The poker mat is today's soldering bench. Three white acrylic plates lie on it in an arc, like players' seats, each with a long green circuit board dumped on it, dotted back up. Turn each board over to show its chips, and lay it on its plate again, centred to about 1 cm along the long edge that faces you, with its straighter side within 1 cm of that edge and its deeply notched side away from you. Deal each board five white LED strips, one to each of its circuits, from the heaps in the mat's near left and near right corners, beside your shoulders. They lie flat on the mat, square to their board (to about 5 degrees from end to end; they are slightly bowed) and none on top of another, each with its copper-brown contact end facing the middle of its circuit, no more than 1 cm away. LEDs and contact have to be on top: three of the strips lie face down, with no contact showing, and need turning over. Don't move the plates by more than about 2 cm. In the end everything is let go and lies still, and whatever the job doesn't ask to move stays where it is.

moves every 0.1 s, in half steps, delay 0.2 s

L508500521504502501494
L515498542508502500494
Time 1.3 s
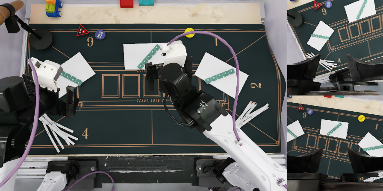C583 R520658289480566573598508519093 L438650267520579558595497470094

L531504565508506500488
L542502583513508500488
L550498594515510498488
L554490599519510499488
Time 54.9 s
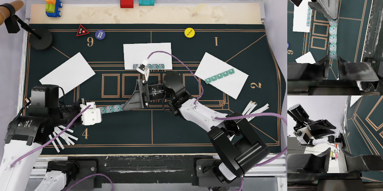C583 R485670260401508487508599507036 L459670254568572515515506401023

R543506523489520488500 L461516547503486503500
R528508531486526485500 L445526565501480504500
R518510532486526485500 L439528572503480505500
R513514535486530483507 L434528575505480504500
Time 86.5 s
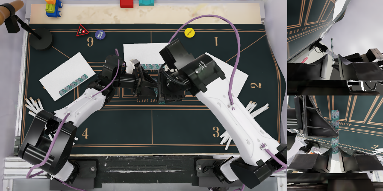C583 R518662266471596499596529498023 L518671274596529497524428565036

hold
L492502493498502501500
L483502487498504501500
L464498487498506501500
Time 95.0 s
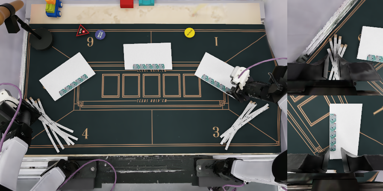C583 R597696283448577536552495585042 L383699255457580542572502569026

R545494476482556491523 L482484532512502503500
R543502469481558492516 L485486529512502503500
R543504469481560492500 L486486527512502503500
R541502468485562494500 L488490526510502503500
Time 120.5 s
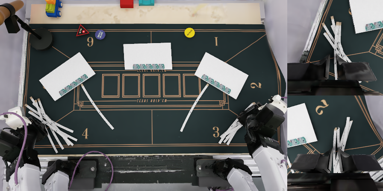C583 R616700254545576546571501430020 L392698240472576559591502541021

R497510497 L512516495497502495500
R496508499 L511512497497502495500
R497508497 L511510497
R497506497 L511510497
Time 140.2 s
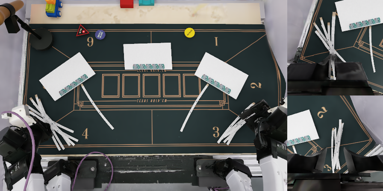C583 R616688251546577545570501428065 L404689241478577560592495540009

L495498494499494502500
L495500494
L497504495
L499504496
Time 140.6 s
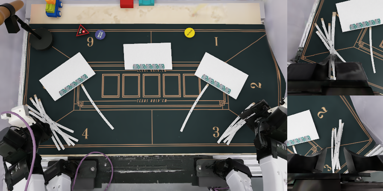C583 R616688251546577545570501428065 L403689241476577560591496541009

L499504498
L501504498
hold
hold
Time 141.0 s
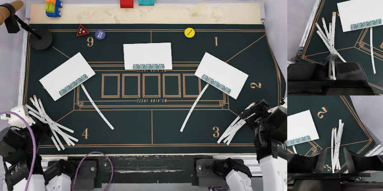C583 R616688251546577545570501428065 L403689241475577559591496542009

R498502501502502499494 L509506498493488494500
R496504501504504499494 L518508497489476488500
R486512498507504498488 L543506510484468483500
R479522492507506498488 L560498524482462482500
R477526487504504499488 L550496523486464485500
R475532480502504499488 L548498522490464493500
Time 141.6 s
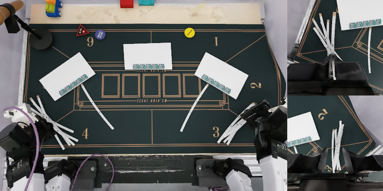C583 R616688252546575547570502428054 L408690242477581554588494547009

R477534479502506499488 L546502520492462498500
R473536479502506499488 L560498530496468501500
R475540480500504500488 L569500535499472504500
R478540481498504499488 L566504532504472507500
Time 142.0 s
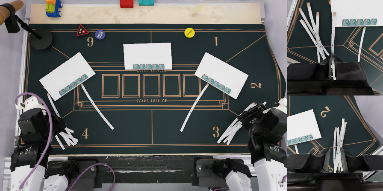C583 R613690252546574549571503429037 L419691247477586545583493556009

R483540480496504501489 L566506530507476510500
R485536481496504501493 L545504524510478509500
R489536482494504500500 L543506525512482510500
R491538481491504502500 L545510526514486510500
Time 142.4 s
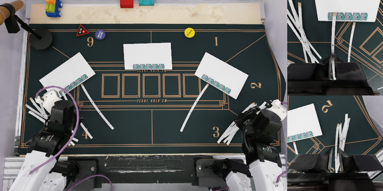C583 R610693251545574550571504430021 L433692251474587542581496559009

R494540479489504501500 L550512527514492510500
R494536479491504502500 L543508525514494508500
R494532479492504500500 L524512524513496506500
R494530479494504500500 L513516520511498505500
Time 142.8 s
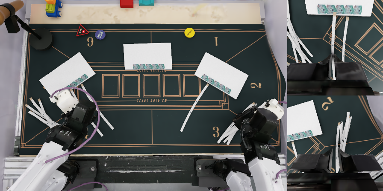C583 R609696252545575549572503430020 L442696253471585543580498560009

R494530477494502500500 L510520517508500507500
R495530476494504500500 L507520510504502507500
R495530476494504500500 L496520501502502509500
R496528478494504500500 L487520494497500510500
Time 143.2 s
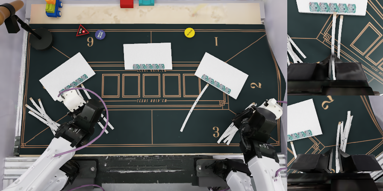C583 R609697252545575549572503430020 L446697255470584546580495560009

R496528478494504500500 L482522491497500510500
R496528478494504500500 L479524486495500511500
R495530476492504500500 L479520486495500511500
R495534476492504500500 L478518483495502511500
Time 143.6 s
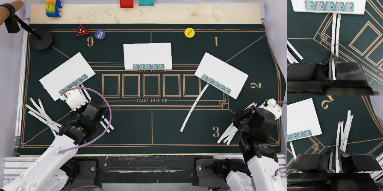C583 R609697252545575549572503430020 L447699256471584546580495559009

R493534473491504502500 L478516483495502509500
R494532471491504502500 L480514484495502509500
R493528473492504500500 L480514482495502511500
R495526476494504500500 L482514484495502509500
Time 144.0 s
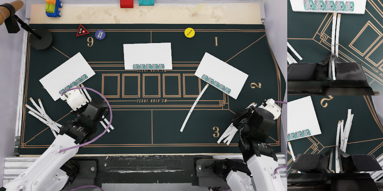C583 R609699251545575549572502430020 L447700257471584546580495559009

R495526476494504500500 L482512484495502509500
R495524476494504500500 L486508490498502508500
R495524476492504500500 L493502496
R494520477494502500500 L496500501
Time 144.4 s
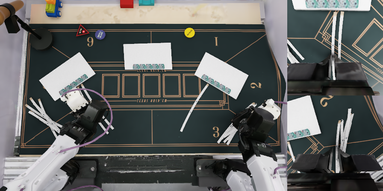C583 R609699251545575548572502430020 L446702254469584545581499558009

R498512487
R500506492
hold
hold
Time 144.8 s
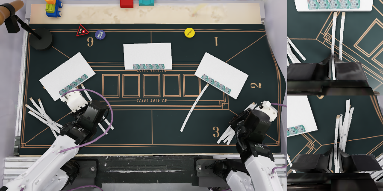C583 R608702248545577546571501430019 L445702254468583545581500558009

hold
R500498500 L501500498500500500514
L502500499500500500513
R500496500 L500500500500500500510
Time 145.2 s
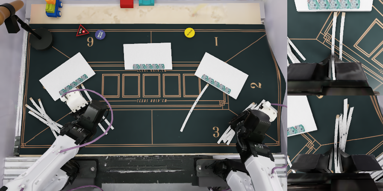C583 R608702248545577546571500430019 L445702254468583545581500558009

R499496502
L501496504
L505492506502500499500
L508480515507500496500
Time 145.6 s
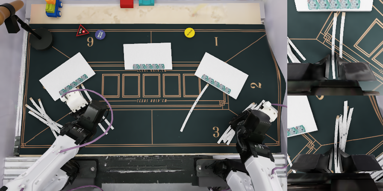C583 R608702248545576546571501429019 L445702254468583545581500558021

L512470522512502493500
L509456532515502492500
L507442540518504489500
L478442539515500492500
L449444537512496493500
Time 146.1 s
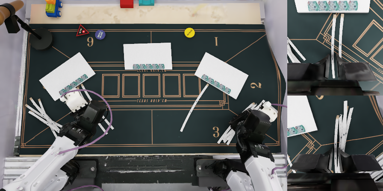C583 R608702248545576546571501429019 L445701255468583547582499558021

L456456531508496494500
R499496502 L451464519506498495540
R499496502 L447474510501500496540
R501496504 L428476504501496496534
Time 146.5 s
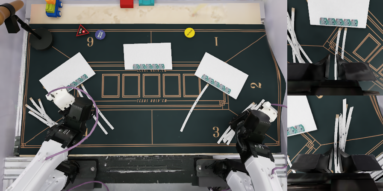C583 R608702248545577545571500429019 L436695258466580550579495562026

R501496504 L421478493501494498507
R501496504 L423484484498496499500
R501496504 L427488479498498499500
R501496504 L454492487
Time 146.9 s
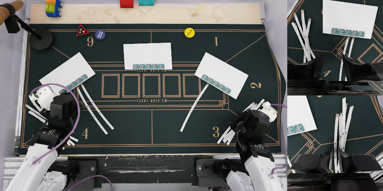C583 R608702248545577545571500429019 L424692258461579547574496568065

R501496504 L456492481498502499500
R501496504 L452492478500500500500
R501496502 L434490470502496501500
L452490480
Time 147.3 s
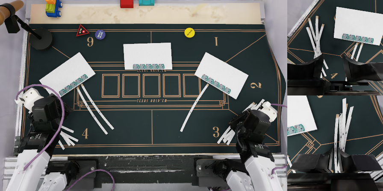C583 R608702248545577545571500430019 L413691255457579544570499571065

L461490482502500499500
L470490487504502499500
L465490484504498499500
L469490485506498500500
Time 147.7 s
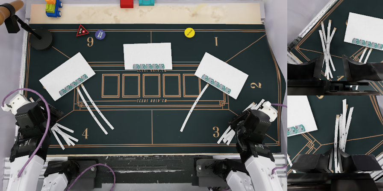C583 R608702248545577546571500430019 L404690250453579540566501575065

L478490491506500500500
L487492496504502499500
L489492501507502498500
L491492502507500498500
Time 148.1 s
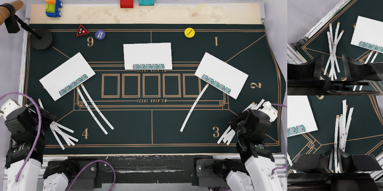C583 R608702248545577546571501430019 L398689246450578537562503578065

L489492501509498498500
L489490501509498498500
L487490500509496498500
L491490504509498498500
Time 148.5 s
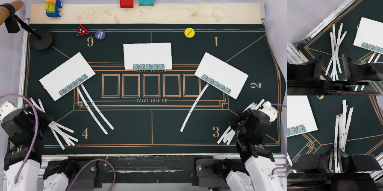C583 R608702248545577546571501430019 L396689243449578535560503580065

L496492507509500496500
L501492511509504496500
L503494511509504496500
L503492511509504498500
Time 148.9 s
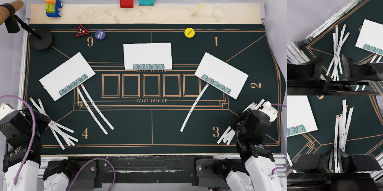C583 R608702248545577546571501430019 L394689242447578534558503582065

L503492511509504498500
L500492513507504498500
L502494509505502497500
L500498506
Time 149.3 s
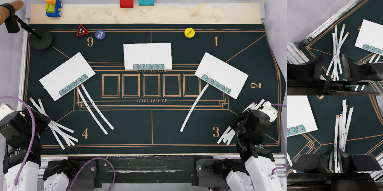C583 R608702248545577546571501430019 L394689243448577536559501581065

L501498504
L499498504
hold
hold
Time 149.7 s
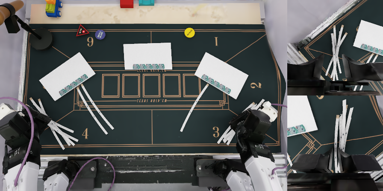C583 R608702248545577546571501430019 L395688243449577538559499580065

R500502500 L491498510505496504494
R499504502 L484496518509494505494
R499504502498500501500 L477506522512490508488
R499506502 L472518523512486508488
R499506502 L475536514507484504488
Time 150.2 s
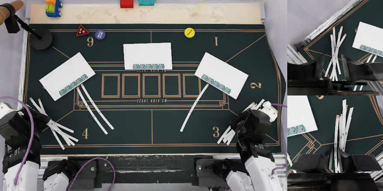C583 R608702248545577546571501430019 L394688245449576539559498580059

R500506500 L477546506500484500488
R500504500498500499494 L483540501498488499488
R500504500498500499494 L488534497496490499488
R499504502500500500490 L493522496498492501488
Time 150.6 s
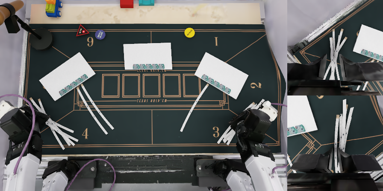C583 R608702248545577545571500430019 L392694247447576538557498582042

R501502502500500500492 L495518494498494501488
R501500502500500500494 L496516493499494502488
R499500502500500500495 L496516491499494502492
R499498502502500501495 L499516489498494501500
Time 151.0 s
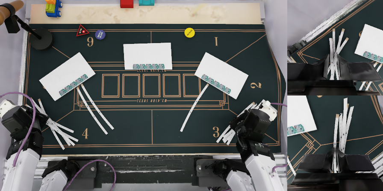C583 R608702248545578544571499429009 L391697248448577537556498583026

R499494502502500499495 L499516489498494501500
R501486502504500499504 L500516487496494501500
R501476502506502500500 L500516485496494501500
R499462502504504499500 L500512485496494501500
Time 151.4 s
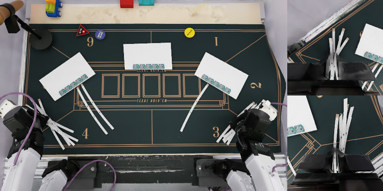C583 R608702248545578544571499429009 L391698248447577537556498583020

R494452498 L500510487498494501500
R487456500498506499500 L500508487498494501500
R481468501496504501500 L500508487498494501500
R477480500493504502500 L500508487498494501500
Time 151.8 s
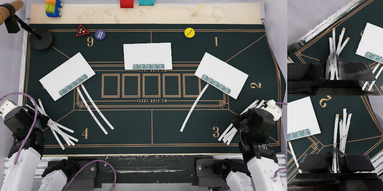C583 R608696251546575548570502429009 L391699248448577537556499583020

R482488497493506502500 L499506489498494501500
R490496493494506500500 L500504494
R492500493494504500500
R493500496496502501500
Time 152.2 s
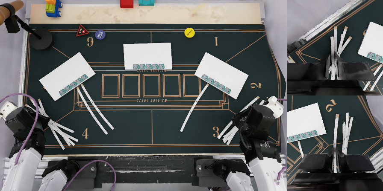C583 R605691253546575548570503429009 L391700246446577535554500584020

R489498501
R488494505498498499500
R488494507
R491496502
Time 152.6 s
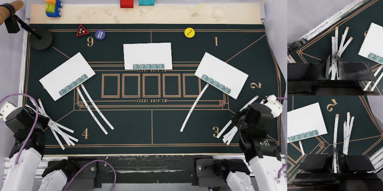C583 R604691254546575548570503429009 L390700246445577534553500585020

R496500499
R498500493
R500502492
R498500493
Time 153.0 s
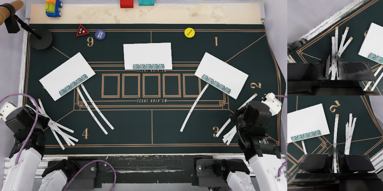C583 R603690256545575549571503430009 L390700246445577534553500585020

R498500493
R498500493
R500500494
R501502496
hold
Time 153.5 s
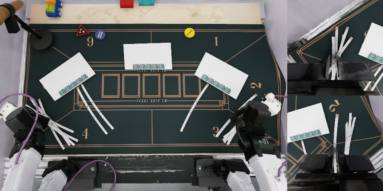C583 R603690255546575548571502429009 L390700246445577534553500585020

hold
hold
R487500502
R476502503499502502500 L501500502
R449504512499498504500
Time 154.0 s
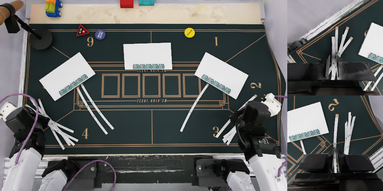C583 R603690255546575547570501429009 L390700246445577534553500585020

R430506517498496506500 L501498502
R431508515499494504500 L501498502
R430510513499494504500 L501498502
R430510511499494502500 L501498502
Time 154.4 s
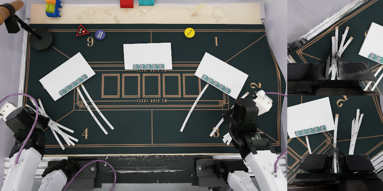C583 R596691257543576549573502432009 L390700246446577533553500585020

R422510510500492500500
R444508507
R448512506502496501500
R453516505502496499500
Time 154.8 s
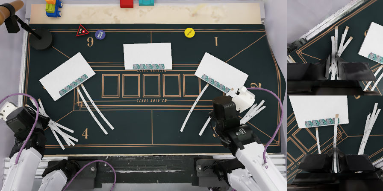C583 R581692260537577552580503440009 L391700246446577534553500585020

R446518505502490499500
R452514509504492499500
R467516513506494502500
R479518515506496502500
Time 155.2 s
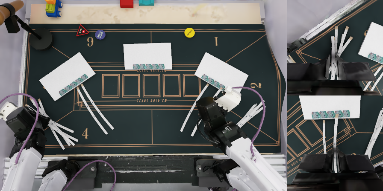C583 R572695260534578553583502445009 L391700246446577534553500585020

R486522513
R489524509502496499500
R493522504
R501522498499498498500
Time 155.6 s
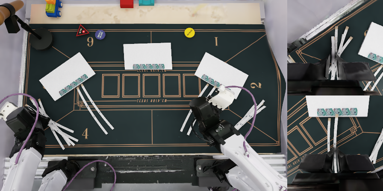C583 R568697261532577555585503447009 L391700246446577534553500585020

R509522492497498495500
R514524487495500494500
R517528484493500494500
R518528482493500494500
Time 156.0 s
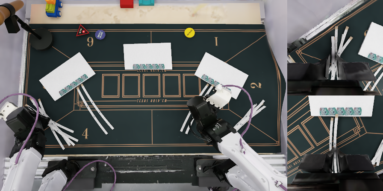C583 R566698263530577556585504448009 L391700246446577534553500585020

R518524482493500494500
R518522482493500494500
R517520484493500494500
R517520484493500494500
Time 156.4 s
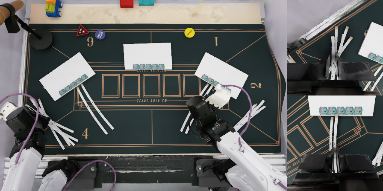C583 R566699263531577556585504448009 L391700246446577534553500585020

R517520484493500494500
R515518486495500494500
R512512489
R507504496
hold
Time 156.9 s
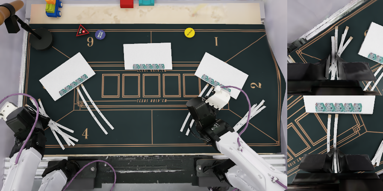C583 R567701261532578554585501448009 L391700246446577534553500585020

hold
hold
hold
hold
